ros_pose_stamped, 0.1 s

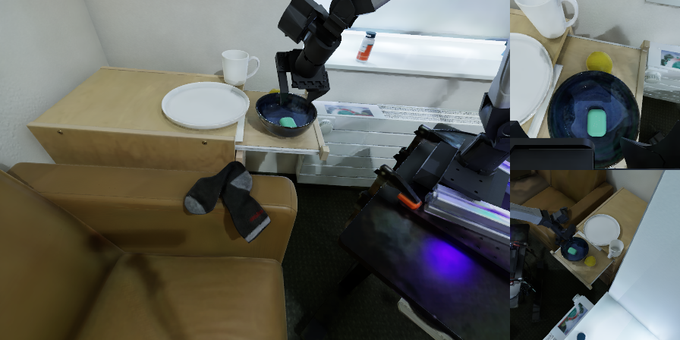R 402 90 78, 50 -30 -81, -54 -84 -2, 74. Camera 92 573 390, 46 -51 -72, -70 -71 6
pose: {position: {x: 0.4023, y: 0.0903, z: 0.0779}, orientation: {x: 0.912, y: -0.271, z: 0.297, w: 0.078}}
gripper: {position: 0.0740}

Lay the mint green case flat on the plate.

pose: {position: {x: 0.4008, y: 0.0884, z: 0.0703}, orientation: {x: 0.911, y: -0.276, z: 0.293, w: 0.089}}
